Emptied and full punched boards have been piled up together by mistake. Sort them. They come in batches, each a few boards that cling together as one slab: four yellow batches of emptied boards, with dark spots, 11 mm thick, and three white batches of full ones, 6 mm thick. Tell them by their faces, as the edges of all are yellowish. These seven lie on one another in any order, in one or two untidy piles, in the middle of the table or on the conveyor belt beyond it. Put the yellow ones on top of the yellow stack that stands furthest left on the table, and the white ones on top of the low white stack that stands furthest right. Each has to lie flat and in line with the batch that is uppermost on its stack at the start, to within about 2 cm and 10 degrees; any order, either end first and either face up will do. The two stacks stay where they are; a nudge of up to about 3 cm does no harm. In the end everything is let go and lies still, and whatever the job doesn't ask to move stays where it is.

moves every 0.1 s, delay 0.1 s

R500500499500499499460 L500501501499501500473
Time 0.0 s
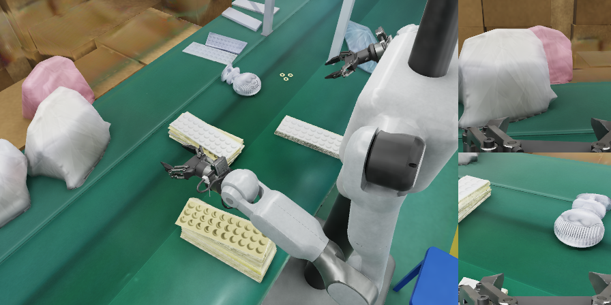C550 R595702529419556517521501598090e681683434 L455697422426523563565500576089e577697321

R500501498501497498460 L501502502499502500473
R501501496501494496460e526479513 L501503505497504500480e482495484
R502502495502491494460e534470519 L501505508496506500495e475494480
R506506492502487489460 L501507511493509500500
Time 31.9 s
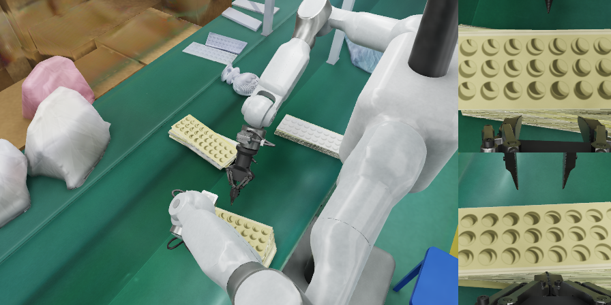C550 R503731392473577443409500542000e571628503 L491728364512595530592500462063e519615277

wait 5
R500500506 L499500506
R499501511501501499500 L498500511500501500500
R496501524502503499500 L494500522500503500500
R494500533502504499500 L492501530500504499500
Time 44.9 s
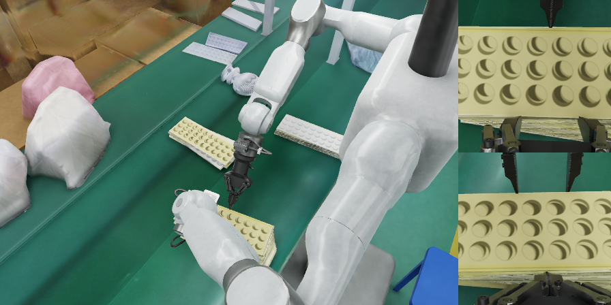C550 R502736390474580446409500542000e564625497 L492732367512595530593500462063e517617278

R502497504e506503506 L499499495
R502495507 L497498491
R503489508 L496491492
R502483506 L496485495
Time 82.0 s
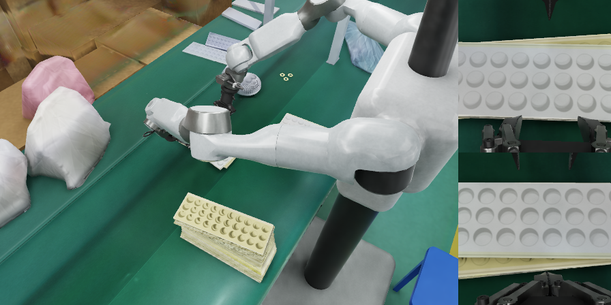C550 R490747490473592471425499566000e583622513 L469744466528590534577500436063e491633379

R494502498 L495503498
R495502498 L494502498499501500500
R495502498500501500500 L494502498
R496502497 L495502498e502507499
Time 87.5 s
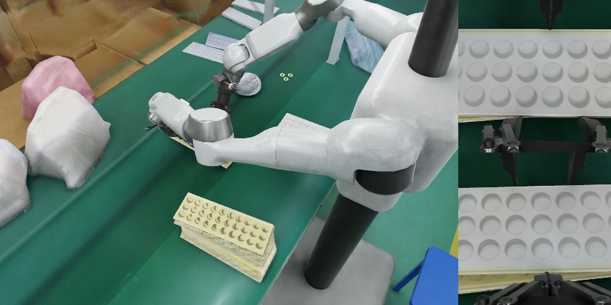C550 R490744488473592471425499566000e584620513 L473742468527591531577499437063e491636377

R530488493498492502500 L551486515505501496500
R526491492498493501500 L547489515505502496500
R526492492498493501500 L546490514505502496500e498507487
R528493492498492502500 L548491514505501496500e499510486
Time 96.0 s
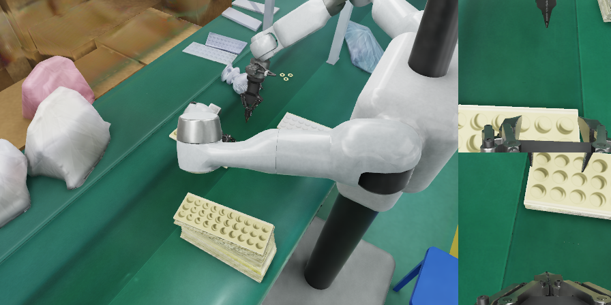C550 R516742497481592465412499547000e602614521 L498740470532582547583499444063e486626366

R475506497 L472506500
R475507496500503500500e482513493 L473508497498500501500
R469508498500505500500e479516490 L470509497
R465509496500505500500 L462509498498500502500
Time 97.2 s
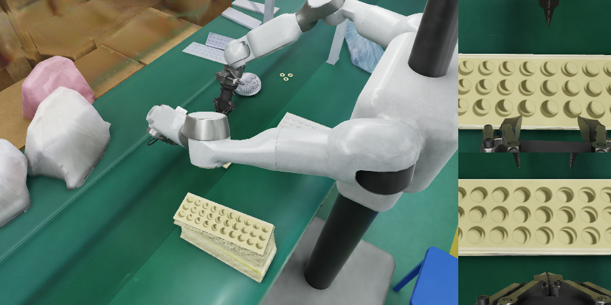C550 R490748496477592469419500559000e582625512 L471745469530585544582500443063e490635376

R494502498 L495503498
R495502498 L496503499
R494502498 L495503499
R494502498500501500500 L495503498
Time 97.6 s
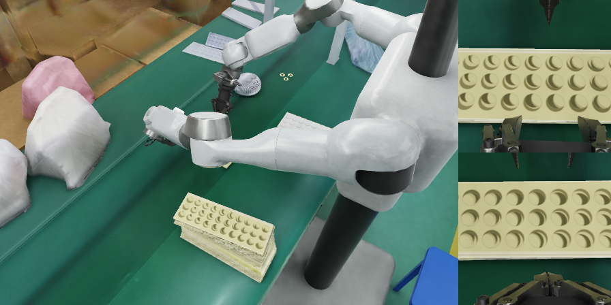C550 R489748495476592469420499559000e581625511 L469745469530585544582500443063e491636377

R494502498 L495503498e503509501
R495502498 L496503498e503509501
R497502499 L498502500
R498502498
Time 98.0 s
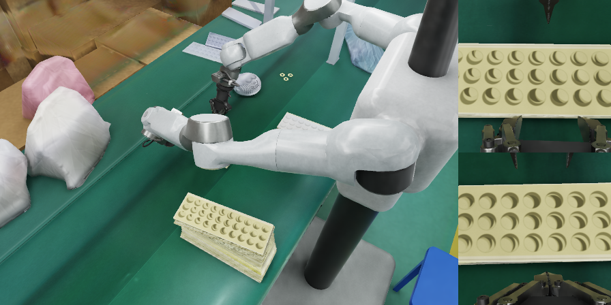C550 R487748495476592470420499560000e580626510 L468746469530585544582500443063e492638377

R499501499
R499501498
hold
hold
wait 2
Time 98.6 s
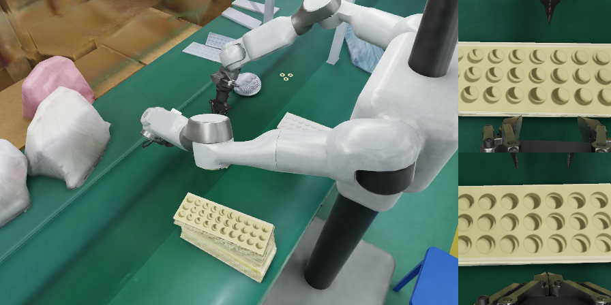C550 R487749495476592469420499560000e579627509 L468746469530585543582500443063e492638378

hold
R499503499 L500503500498501501500
R499506498500501500500 L499506500497501502500
R499512496 L500512501497501502500
R498517496 L500518501
R499515496 L501516501
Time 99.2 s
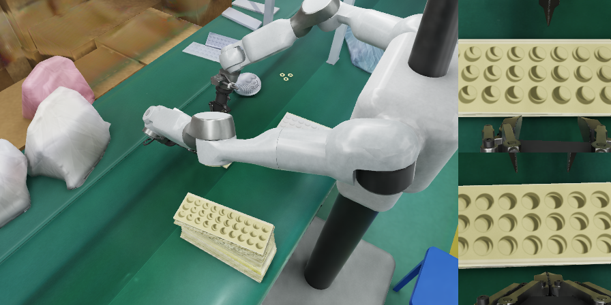C550 R486753494476592470421499561000e578628508 L468750470529587540581500441063e494640381

R499511497 L499512499
R498506498 L498506500
R498504497 L501505501
R497502495 L503503504
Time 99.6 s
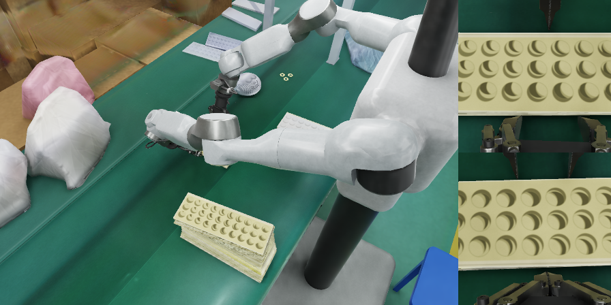C550 R485756492476592470421499561000e577631507 L469753470529587540581500442063e497644384

R496502494 L503502505
R495500493499500501500 L504500505501500500500e501505499
R495497491 L507499506e500505497
R494495488497499502500 L511497509502500497500
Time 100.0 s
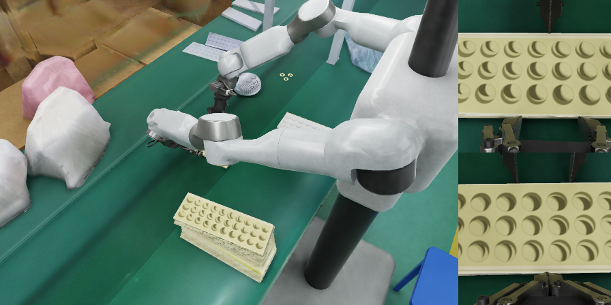C550 R484756492475592470421499561000e576632506 L469754471528587540582500442063e497644384

R493493485497498502500 L514495512503501497500
R493490486497499502500 L513492512503501498500
R494488487497499501500 L513488512503501498500
R494482487 L512482513502502498500
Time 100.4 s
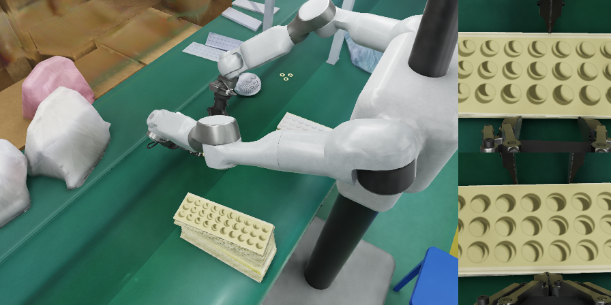C550 R484755491476592469421500561000e577631507 L469753470528587540582500443063e496644382

R493479487 L512479513502502498500
R493479487498499502500 L512480512503502498500
R494481486498499502500 L513483511503501498500
R494487487498498502500 L513489512503501498500
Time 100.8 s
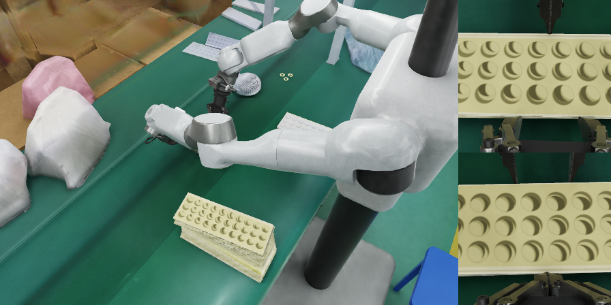C550 R484750491475592469421499561000e577628508 L469748470528587540582500442063e494641380

R494491488498498502500 L513492513503502498500
R494494487497499501500 L513494512502502498500
R494494487497499501500 L513494512502502498500
R494494487498499502500 L512494512502501498500
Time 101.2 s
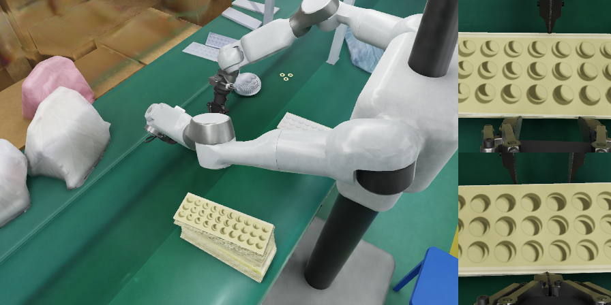C550 R485749492476592469421500561000e578627508 L469747471529587540582500442063e493640379

R493494487498498502500 L512495511502501498500
R494494486498498502500 L512495512503502498500
R494494487498498501500 L512495512503502498500
R494494486498498501500 L512495511502501498500
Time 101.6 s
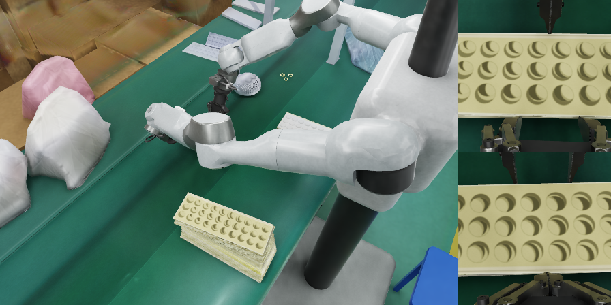C550 R484749491475592469421499561000e578627508 L469747470529587540582500442063e493640379

R494494487 L513495511502501498500
R494495487 L513495512502501498500
R494495487 L512495512503502498500
R493495487498499502500 L512495512503502498500
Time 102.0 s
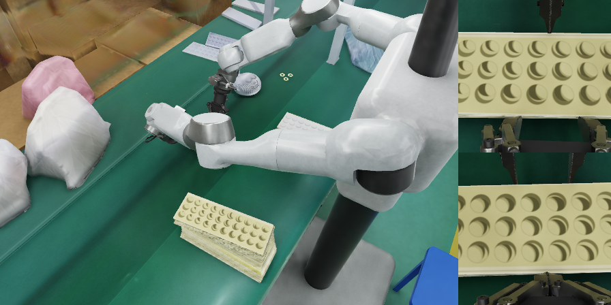C550 R484749491476592469421500561000e578627508 L469747470529587540582500442063e493640379

R494495487498499502500 L512495512502501498500
R494495486498499502500 L513495511502501498500
R495495487498499501500 L513495512502502498500
R495494487498498501500 L513495512502502498500
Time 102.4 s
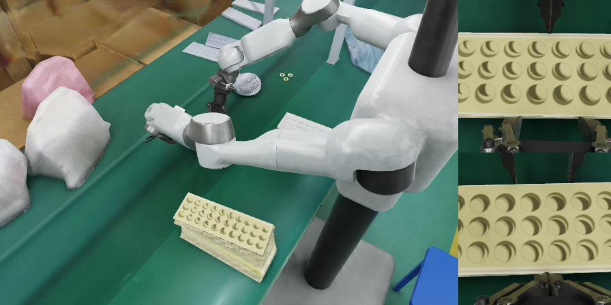C550 R484749492475592469421499561000e578627508 L469747471529587540582500442063e493640379

R494494487497498501500 L513495512502501498500
R494492487498498501500 L512493511503501498500
R494490486 L512491511503502498500
R494485482498498502500 L512485507502502498500
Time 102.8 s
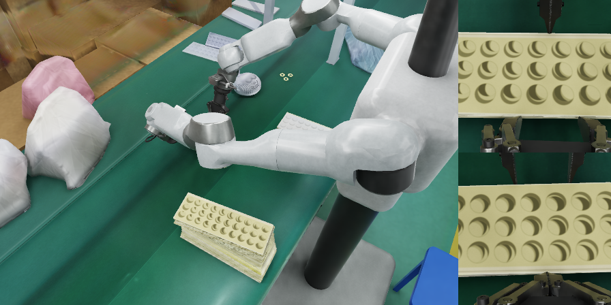C550 R484748491476592469421499561000e578626509 L469746470529587540582500442063e492638377

R496481480497498502500 L514480505
R498476471497498502500 L516476496502501499500
R499473464496497503500 L518474488502500499500
R501473457495496503500 L519474481501500499500
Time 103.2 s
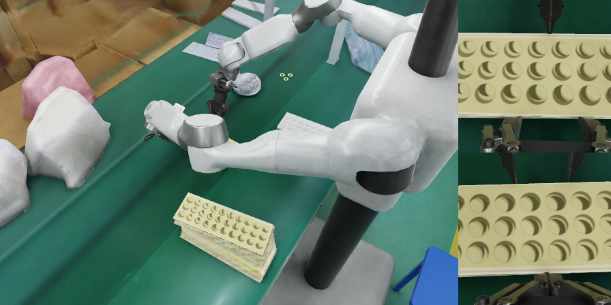C550 R485742486475591468420499560000e580623510 L470740465527587540583500444063e488634369

R503475456495497503500 L520475480
R503477457496497502500 L520477481501501499500e492488463
R503477456496496502500 L520479480501500500500e495491463
R503478457496496503500 L519479480501500500500
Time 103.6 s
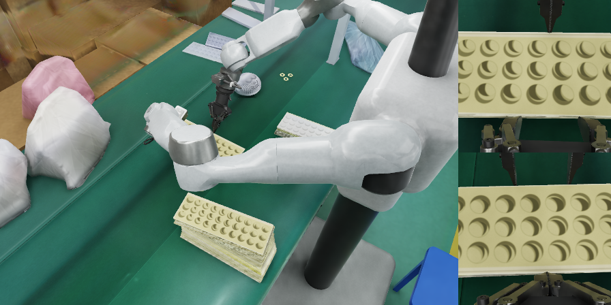C550 R487735472474590465419499558000e583619513 L473733451525589539585500447063e484626351

R504478455495496503500 L519478478
R502482464496497502500 L517483488501501499500
R502482463496497502500 L517485486
R503481458495496503500 L517483481501500500500
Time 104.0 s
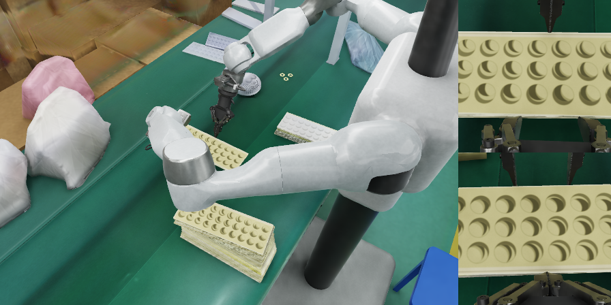C550 R489732464474589463418499557000e585617514 L475728442524589538585500448063e484623340

R504479452495495503500 L518482474
R503483464496497502500 L516486487501501500500
R503485463496497502500 L516488485
R504485458496496502500 L517486480501500500500
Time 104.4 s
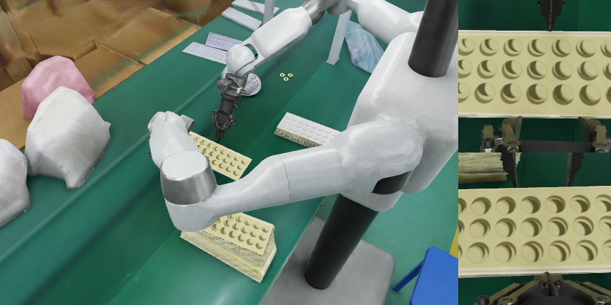C550 R491728453473587460416499555000e585616514 L477724431522590538586500450063e485619328

R505483451495495503500 L518486472
R503487464496497502500 L515490486501501499500
R503489464496497502500e492494496 L515493485500501499500
R504490457496496502500e490494494 L516493478500500500500
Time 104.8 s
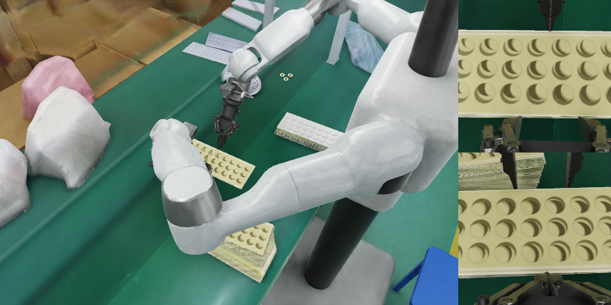C550 R493725441472585456415500553000e584616513 L480722418520591536588500452063e489617316

R506490450496495503500 L518493471500500500500
R504492464497496502500 L515494486
R504492465496496502500 L515495486501501499500
R504492458496496502500 L515495478500500500500
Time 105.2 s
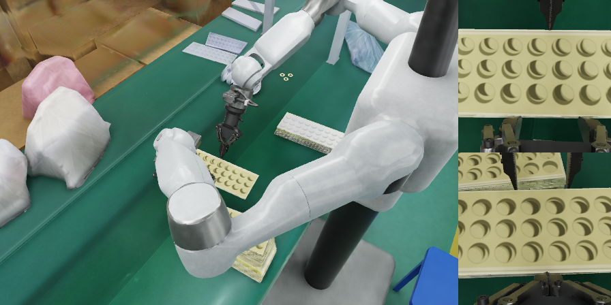C550 R494725432472584454414500551000e582616512 L482721410518592536589501453063e493615308

R506492450495496502500e486499491 L518497469
R505493464496497502500e488494492 L515497485
R505493465497496502500 L515496486501500499500
R505492460496496503500 L515495479500500500500
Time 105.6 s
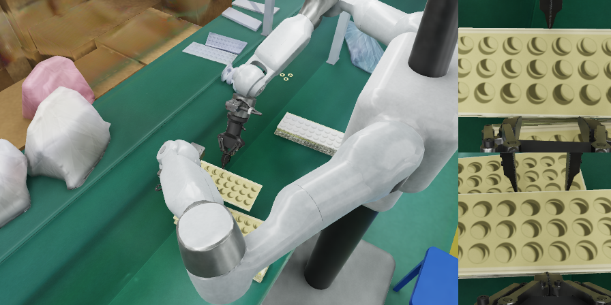C550 R496725421472583451413500549000e578616510 L484721398516593534590501456063e498615298

R507492451495495503500 L518497470500499499500
R505493465496496502500 L515497485
R504492465496497502500 L514497485500501499500
R504491459496497502500e485499489 L514495479500501500500
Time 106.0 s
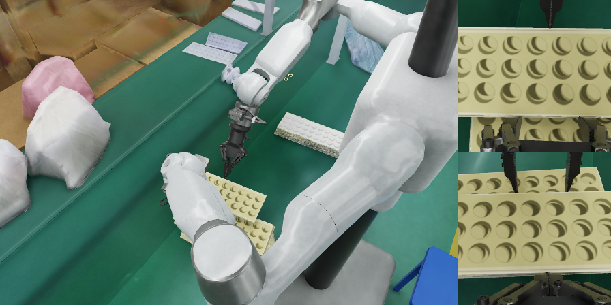C550 R498725410472581448412499547000e574618507 L486721387514593533591501458063e505615289

R507492452495496502500e482500486 L518497472500500499500
R507494453496495502500 L517498473500499499500
R508496453495496502500 L518499473
R505495466496497502500 L515499486
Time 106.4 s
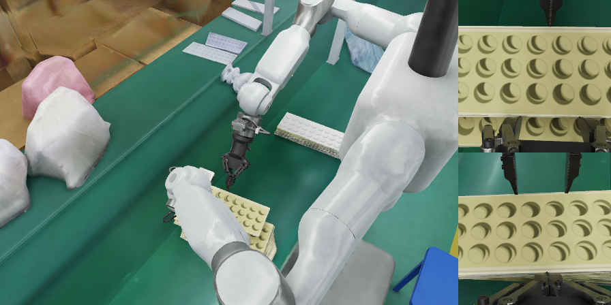C550 R500725396473579445410500544000e570619503 L490722373513594531592501461063e514615281

R504496473496497502500 L513502493501501499500
R502498474497498502500 L511504494
R502501476497498501500 L511507496
R501502482497498501500 L510507502501501498500
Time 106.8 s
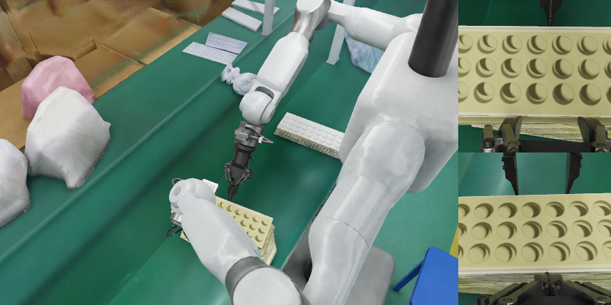C550 R502728391473578444410500543000e568622501 L491724367512595530592501461063e519616277

R500500487497498501500 L509504507
R500498488497499501500 L509503508
R499497490 L507502506
R500497492499499501500 L505501503501501499500
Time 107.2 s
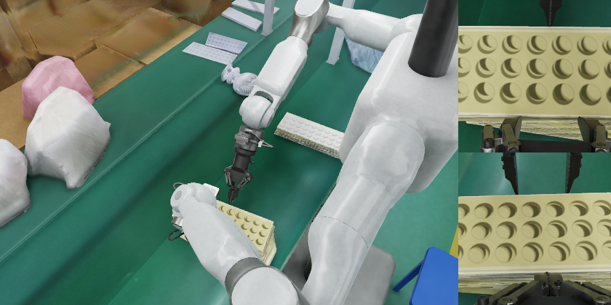C550 R502730390473578443410501543000e567624500 L491727367512595530592500461063e518616277

R501497496 L503500501
R502498500500499500500 L502500498500500500500
R503496503 L501499495
R504495507 L499497492
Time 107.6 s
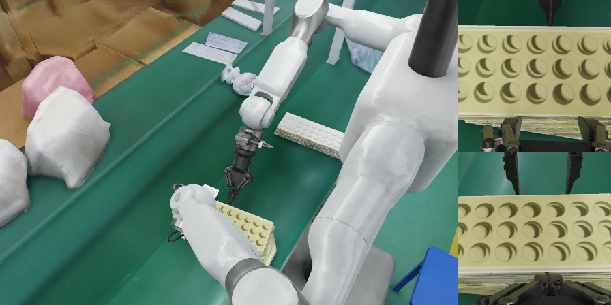C550 R503729390474578443409501542000e567623500 L492727365513595529592500461063e520616276

R503490509 L497490493
R503486508 L496484496
R501483505 L497482500
R500482502 L499482501
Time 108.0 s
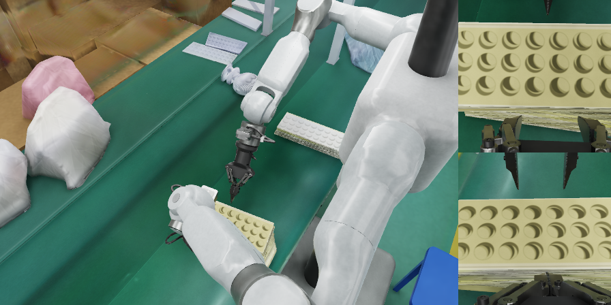C550 R503724392474578443409501542000e569621502 L491721364513595529592500461063e522616275

R500489502 L499489501
R500495502 L499496501
R501500502
hold
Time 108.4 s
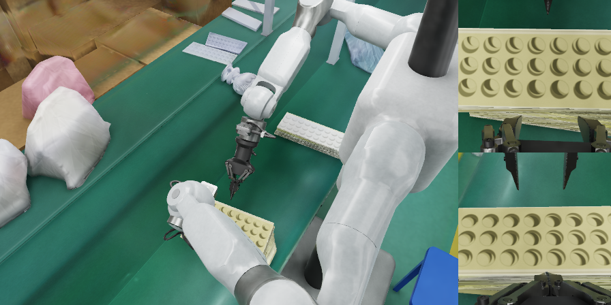C550 R503722392474578443409500542000e570619503 L491719364512595530592500461063e524616274

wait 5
R501495501500500500540 L500496500500500500527
R501489501500500500540 L500492499500500500527
R500480502500500501540 L498483498500500500519
R500475504500500501540 L497476497500500500505
